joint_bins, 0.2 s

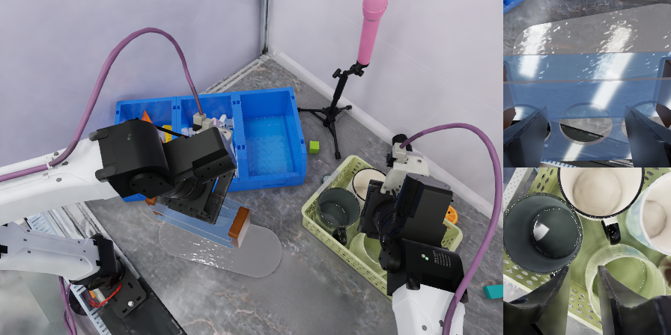R joints 31 121 110 -35 -3 -2, 470 -10 155, 56 41 -72, 57 -82 -2, 24. L joints -24 75 73 -74 -14 -46, 225 225 186, 33 12 -94, 41 -91 3, 63. Camera 145 -3 767, 32 33 -89, 73 -69 0

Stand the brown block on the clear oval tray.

130 133 131 130 128 128 78 125 124 111 138 125 119 141
